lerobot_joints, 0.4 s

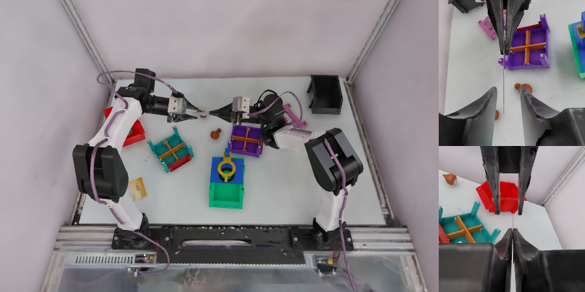R joints 30 109 63 58 -57 -17, 367 58 250, 5 99 11, 88 -9 46, 1. L joints -6 99 86 -51 67 89, 371 121 246, 7 -94 -34, -90 8 -43, 25. Camera -174 13 968, 50 3 -87, 1 -100 -3
{"right_j1.pos": 29.5, "right_j2.pos": 109.3, "right_j3.pos": 63.4, "right_j4.pos": 57.7, "right_j5.pos": -57.1, "right_j6.pos": -17.0, "right_grip.pos": 1, "left_j1.pos": -6.0, "left_j2.pos": 99.5, "left_j3.pos": 86.4, "left_j4.pos": -51.4, "left_j5.pos": 67.4, "left_j6.pos": 89.1, "left_grip.pos": 30}

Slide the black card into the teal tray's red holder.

{"right_j1.pos": 29.5, "right_j2.pos": 109.3, "right_j3.pos": 63.4, "right_j4.pos": 57.7, "right_j5.pos": -57.1, "right_j6.pos": -17.0, "right_grip.pos": 0, "left_j1.pos": -8.1, "left_j2.pos": 99.6, "left_j3.pos": 85.4, "left_j4.pos": -45.6, "left_j5.pos": 65.1, "left_j6.pos": 86.4, "left_grip.pos": 30}
